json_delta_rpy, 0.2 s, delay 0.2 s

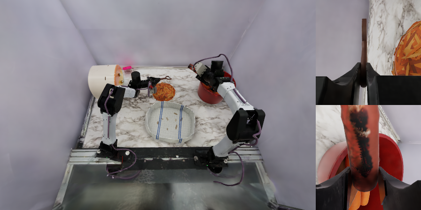R 498 -270 207, 80 12 -59, 56 -51 65, 40. L 515 50 129, 33 -94 -8, -48 -9 -87, 9. Camera -110 16 853, 49 3 -87, 7 -100 0

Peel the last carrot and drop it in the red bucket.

{"right": {"position": {"x": -7.8, "y": -37.0, "z": -10.5}, "rotation": {"roll": 1.2, "pitch": 7.6, "yaw": -8.7}, "grip": 0.00}, "left": {"position": {"x": 1.3, "y": 0.1, "z": 4.1}, "rotation": {"roll": -0.2, "pitch": -1.0, "yaw": 0.0}, "grip": 0.00}}
